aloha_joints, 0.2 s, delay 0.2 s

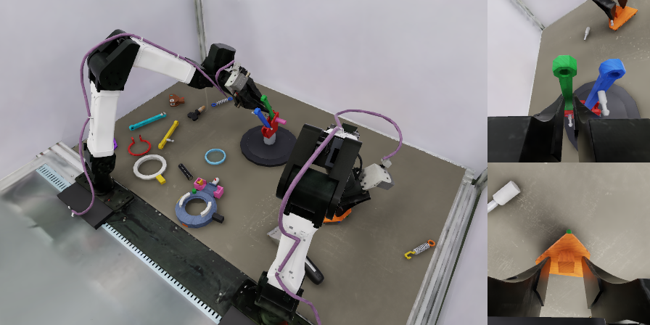R joints 9 101 65 -42 24 60, 340 -292 48, 23 -37 -90, -81 -58 3, 45. L joints -17 112 76 11 64 55, 439 24 178, 12 -97 -19, -86 0 -51, 11. Camera -230 -399 776, 54 42 -73, 60 -80 -1
[-0.295, 1.958, 1.326, 0.186, 1.109, 0.954, 0.13, 0.154, 1.767, 1.137, -0.726, 0.426, 1.046, 0.52]

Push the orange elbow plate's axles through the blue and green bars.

[-0.300, 1.944, 1.287, 0.232, 1.101, 0.975, 0.00, 0.154, 1.767, 1.137, -0.726, 0.425, 1.046, 0.01]
